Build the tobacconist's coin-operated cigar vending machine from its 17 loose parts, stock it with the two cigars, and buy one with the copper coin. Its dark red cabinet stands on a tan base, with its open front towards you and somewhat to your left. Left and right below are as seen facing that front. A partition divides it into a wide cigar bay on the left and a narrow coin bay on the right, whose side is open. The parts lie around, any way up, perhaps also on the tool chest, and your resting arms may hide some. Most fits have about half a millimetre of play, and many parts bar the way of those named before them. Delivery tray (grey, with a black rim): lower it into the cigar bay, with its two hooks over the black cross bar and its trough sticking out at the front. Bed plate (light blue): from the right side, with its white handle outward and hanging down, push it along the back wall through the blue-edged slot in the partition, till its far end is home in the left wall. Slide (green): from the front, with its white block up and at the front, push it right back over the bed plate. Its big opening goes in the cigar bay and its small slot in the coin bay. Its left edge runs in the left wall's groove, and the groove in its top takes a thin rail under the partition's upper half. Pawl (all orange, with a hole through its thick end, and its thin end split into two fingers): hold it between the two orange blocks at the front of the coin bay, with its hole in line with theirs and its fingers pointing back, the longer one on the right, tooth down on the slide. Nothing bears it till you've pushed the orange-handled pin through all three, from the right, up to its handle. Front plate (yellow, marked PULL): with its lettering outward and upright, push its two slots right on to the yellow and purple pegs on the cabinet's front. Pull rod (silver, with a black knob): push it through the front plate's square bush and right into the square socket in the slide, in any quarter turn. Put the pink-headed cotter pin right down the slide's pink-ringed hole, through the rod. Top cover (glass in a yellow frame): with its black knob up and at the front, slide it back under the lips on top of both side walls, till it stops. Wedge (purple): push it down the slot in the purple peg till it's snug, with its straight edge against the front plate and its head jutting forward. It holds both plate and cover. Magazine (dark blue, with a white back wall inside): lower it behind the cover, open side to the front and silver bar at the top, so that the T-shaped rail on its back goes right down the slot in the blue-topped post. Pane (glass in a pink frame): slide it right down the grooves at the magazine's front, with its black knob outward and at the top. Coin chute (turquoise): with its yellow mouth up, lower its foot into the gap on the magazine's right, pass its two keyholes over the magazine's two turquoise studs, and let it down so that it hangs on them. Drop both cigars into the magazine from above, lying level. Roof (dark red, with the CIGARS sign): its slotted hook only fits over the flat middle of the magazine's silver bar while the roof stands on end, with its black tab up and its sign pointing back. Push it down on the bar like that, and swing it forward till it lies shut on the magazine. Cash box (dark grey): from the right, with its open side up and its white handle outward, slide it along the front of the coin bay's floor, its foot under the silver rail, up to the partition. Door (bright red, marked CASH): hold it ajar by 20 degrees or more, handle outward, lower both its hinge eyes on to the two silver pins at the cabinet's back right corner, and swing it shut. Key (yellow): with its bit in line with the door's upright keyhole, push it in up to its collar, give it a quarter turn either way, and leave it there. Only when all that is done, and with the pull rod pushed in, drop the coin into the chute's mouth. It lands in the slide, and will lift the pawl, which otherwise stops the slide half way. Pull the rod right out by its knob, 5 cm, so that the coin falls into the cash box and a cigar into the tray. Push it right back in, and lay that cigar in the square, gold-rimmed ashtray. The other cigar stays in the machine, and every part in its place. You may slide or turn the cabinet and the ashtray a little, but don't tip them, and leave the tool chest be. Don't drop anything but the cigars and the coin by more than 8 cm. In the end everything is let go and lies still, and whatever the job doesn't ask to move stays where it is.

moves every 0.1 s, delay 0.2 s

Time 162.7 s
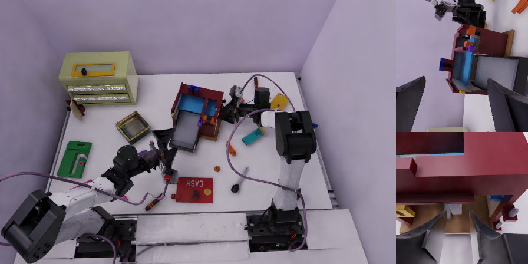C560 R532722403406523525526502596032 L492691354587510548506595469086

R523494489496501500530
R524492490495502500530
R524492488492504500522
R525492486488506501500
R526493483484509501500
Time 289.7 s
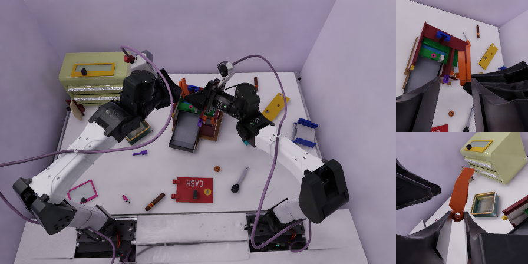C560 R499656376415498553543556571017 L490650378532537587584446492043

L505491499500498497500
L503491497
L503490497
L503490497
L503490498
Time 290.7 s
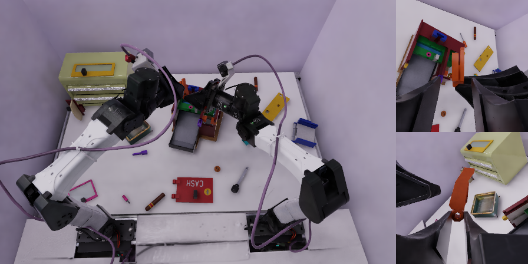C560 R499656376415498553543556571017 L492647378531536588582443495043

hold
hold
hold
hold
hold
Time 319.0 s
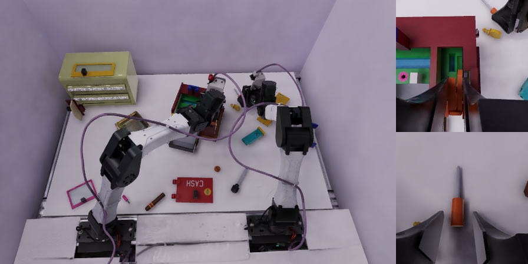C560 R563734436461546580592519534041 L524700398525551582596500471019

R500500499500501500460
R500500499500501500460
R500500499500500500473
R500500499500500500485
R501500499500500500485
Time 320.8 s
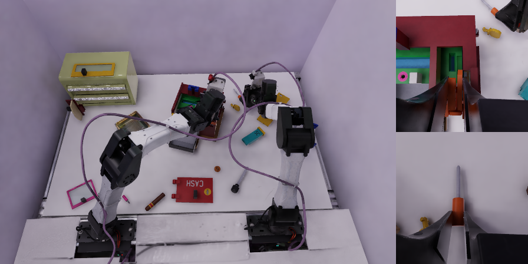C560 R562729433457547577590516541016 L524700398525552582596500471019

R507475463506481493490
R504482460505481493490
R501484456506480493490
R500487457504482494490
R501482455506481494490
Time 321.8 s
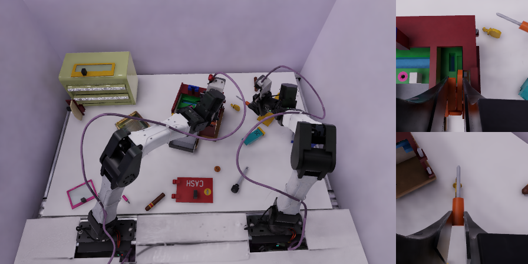C560 R565713410437543565569492572016 L524700398525552582596500471019

R492489442508478496490
R492490455506482498490
R489491456506482498490
R486493455507482499490
R482496449507480499490
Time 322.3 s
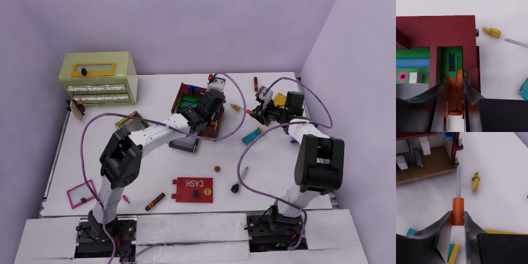C560 R564709396429541557554479582016 L524700398525552582596500471019

R479493449508480499490
R483493463506484500490
R481495468505485501490
R480497469504486501490
R482500472501488502490
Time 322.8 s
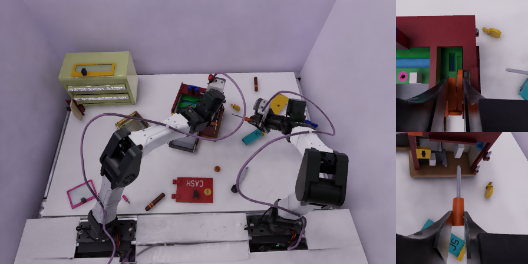C560 R560706385423539550540468586016 L524700398525552582596500471019

R481498473501488502490
R480497476501488502490
R481498479501490502490
R481497481501491502490
R482498484500493503490
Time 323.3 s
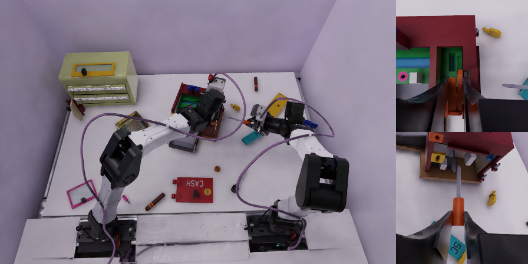C560 R556705381419538545530461587016 L524700398525552582596500471019

R484498487500494503490
R486498489499495503490
R486499489498495503490
R486500488497496503490
R486501487496496503490
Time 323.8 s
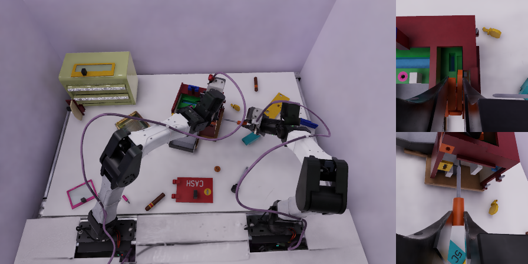C560 R553705380417537542526458587016 L524700398525552582596500471019

R489502488496497503490
R492502489496498503490
R495502489496498503490
R495502489496498502490
R495502489496498502490
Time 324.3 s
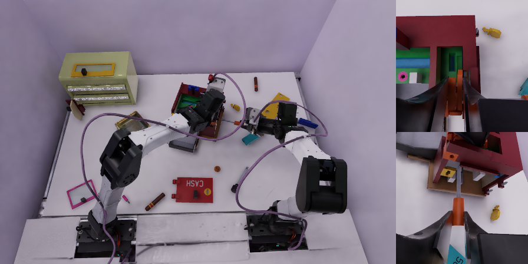C560 R550705379416536540524459588016 L524700398525552582596500471019

R495502489496498502490
R496502490496498502490
R497502491496498502490
R497502493497498502490
R498501495498499502490
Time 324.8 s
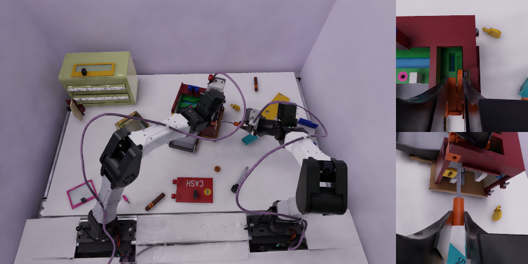C560 R549705378416537539524460588016 L524700398525552582596500471019

R499500497
hold
hold
R500499502
R501499502
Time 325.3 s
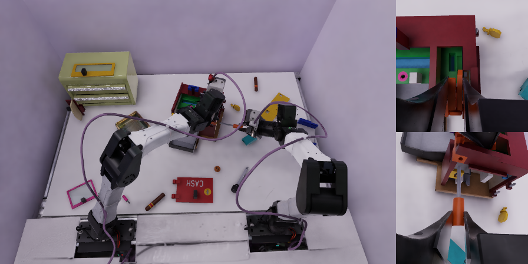C560 R548705376415536538524462590016 L524700398525552582596500471019

R501499502
R501499502
R501499502
R501499502
R501499502
R499499502
R498500502
R497500502
R496501502
R495502501
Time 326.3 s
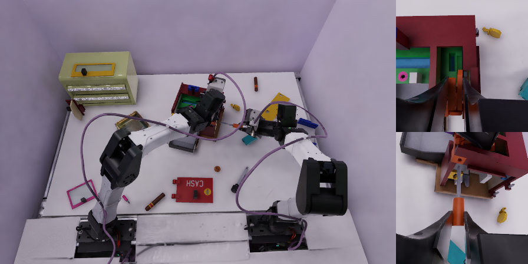C560 R548705377415535538524462589016 L524700398525552582596500471019

R495503501
R495504501
R496504501
R498505501
R500505501
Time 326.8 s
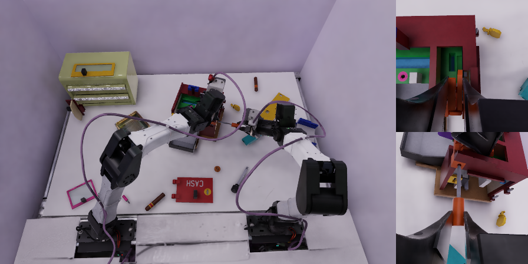C560 R547704377414534537523461589016 L524700398525552582596500471019

R500505501
R501505501
R500505501
R501505502
R501504502
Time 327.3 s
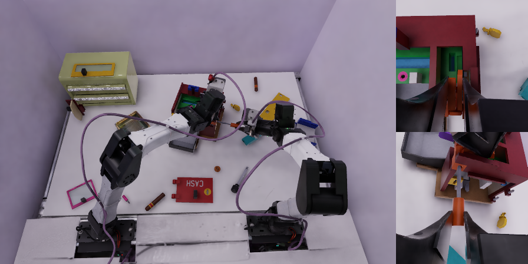C560 R546704377414534537523462589016 L524700398525552582596500471019

R501503502
R501502501
hold
hold
hold
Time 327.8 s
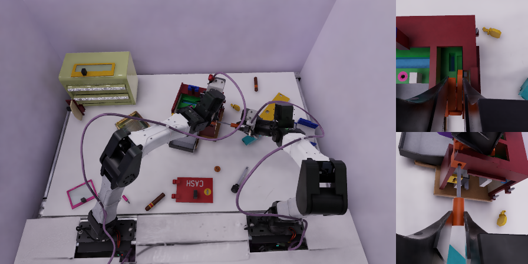C560 R546705377415536538524461589016 L524700398525552582596500471019

R499501500
R498502500
R497502501
R497502501499499500490
R497502502
R498501502
R497499502
R496499502
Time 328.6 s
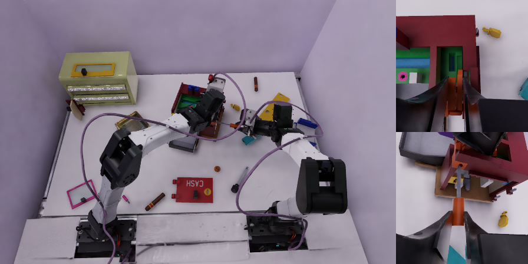C560 R545706377415536538524462589016 L524700398525552582596500471019

R495499503
R494499503
R494499503
R494500502
R496501501
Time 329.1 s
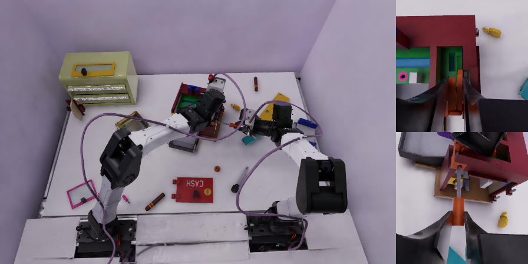C560 R545705378415536538524461589016 L524700398525552582596500471019

R497501501
hold
hold
hold
hold
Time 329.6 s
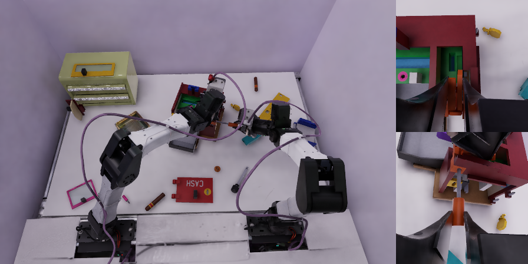C560 R544705378414535538523461589016 L524700398525552582596500471019

hold
hold
hold
hold
hold
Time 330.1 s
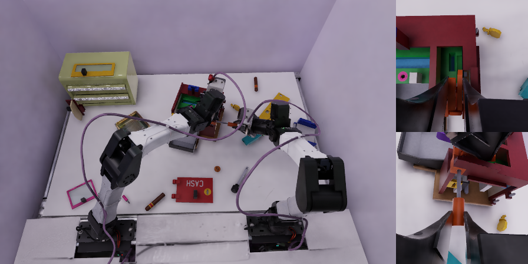C560 R543705378414535537523461589016 L524700398525552582596500471019

hold
R499500500
R496500500
R494500500
R493499501
R492499501
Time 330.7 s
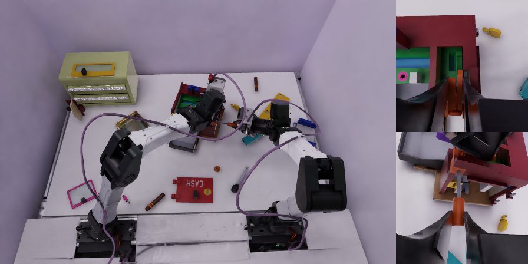C560 R543705378414536537523462590016 L524700398525552582596500471019

R492499501
R492499501
R493499501
R493499501 L500499502
R494499501 L499499503
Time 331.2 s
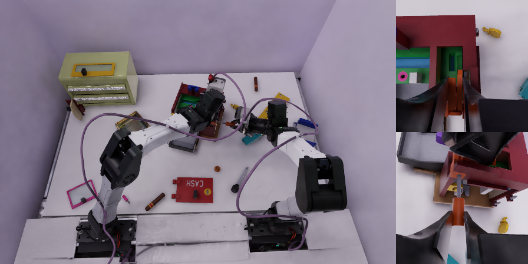C560 R541705379415537538523462590016 L524700398525552582596500471019

R495499501 L500498502
R496499501 L500497500
R496499501 L500497500
R496499501 L500498499
R496499501 L499499498
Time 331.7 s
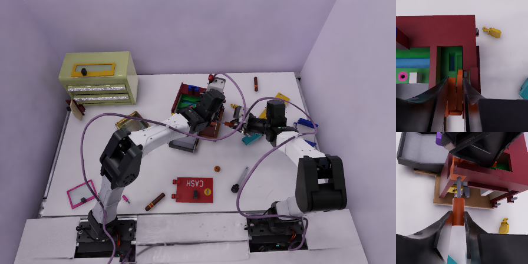C560 R540705379415537538524463590016 L524700398525552582596500471019

R496499501 L499500498
R497499501 L499501499
R497499501 L498502500
R497499501 L499502501
R496499501 L499502502
R497499501 L499501503
R497499501 L499501503
R495499501 L500500502
R494499501 L500500500
R493499502
R492499502
R492499502
R492498502503499501490
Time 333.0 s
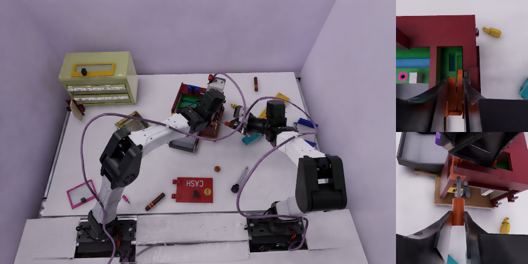C560 R540705379415537538525464590016 L524700398525552582596500471019

R492497501503498501490
R492497501504498501490
R492497501504498501490
R492497501504498501490
R492497501504498501490
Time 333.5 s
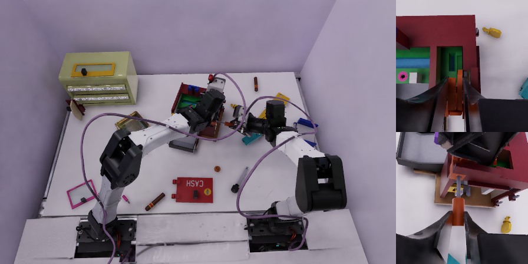C560 R540706379416537538526465590016 L524700398525552582596500471019

R492497501504498501490
R492497501504498501490
R492497501504498501490
R492497501504497501490
R492497501504497501490
R492497501504497501490
R494497501504498501490
R495497501504498501490
R496497501504498501490
R497497501504498501490
R497497501504498501490 L500500502
R498497500504498501490 L500501504
R498497500504498501490 L500502502
R498497500504498501490 L501503501
R498497500504498501490 L500503499
R498497500504498501490 L500503498
R498497500504498501490 L499501497
R498497500504498501490 L499500497
R498497500504498501490 L499498498
R498497500504498501490 L498497499
R498497500504498501490 L499496500
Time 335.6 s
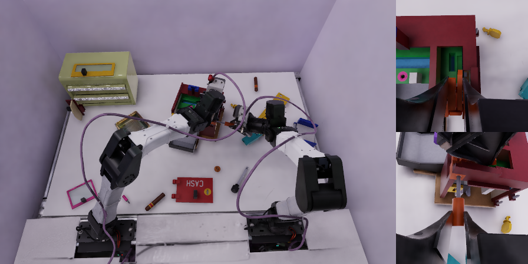C560 R540706379416537538526466590016 L524700398525551582596500471019

R498497500504498501490 L499496502
R498497500504498501490 L499497503
R498497500504498501490 L500497504
R496497500504497501490 L500498502
R494497500504497501490 L500499500
R493497501504497501490
R492497501504497501490
R492497501504497501490
R492497501504497501490
R493497501504497501490
R492497501504497501490
R492497501504497501490
R493497501504497501490
R492497501504497501490
R492497501504497501490
R492497501504497501490
R492497501504497501490
R492497501504497501490
R493497501504497501490
R493497501504497501490
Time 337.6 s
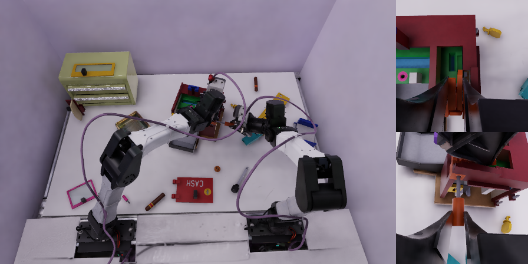C560 R540706379416537538526465590016 L524700398525552582596500471019

R495497501504498501490
R497497501504498501490
R498497500504498501490
R499497500504498501490
R501497499504498501490
R502497499504498501490
R504497499504498501490
R505498498504498501490
R505497498504498501490
R505497498504498501490
R504498498503498501490
R504498498503498501490
R504497498503498501490
R504498498503498501490
R503498497502498501490
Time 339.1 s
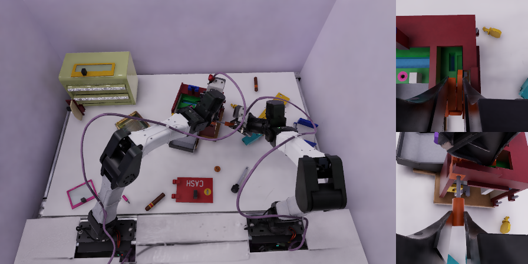C560 R540706379416537538525464590016 L524700398525552582596500471019

R502498497
R502498497
R501498497
R500498497
R499498498
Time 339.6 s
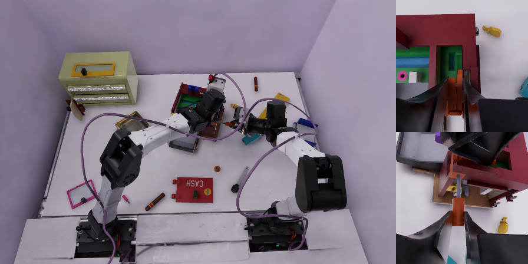C560 R541706379415536538524462589016 L524700397525552582596500471019

R499497498
R498498498
R498498498
R498498498
R498498498
R499498498
R499498499
R500498499
R499498499
R500498499
R499498500
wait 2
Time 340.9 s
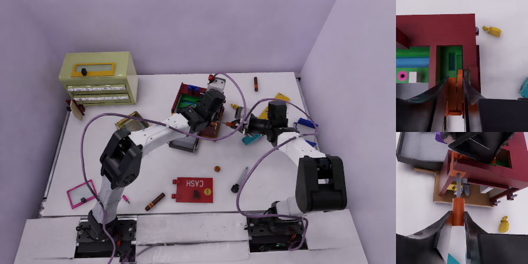C560 R542706379415536538524463590016 L524700397525552582596500471019

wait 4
L499499501
L498499502501499500490
L498500503
L497500503
L497500503
L497499503
L497499502
L497499502
L497499502
L498499502
L498499502
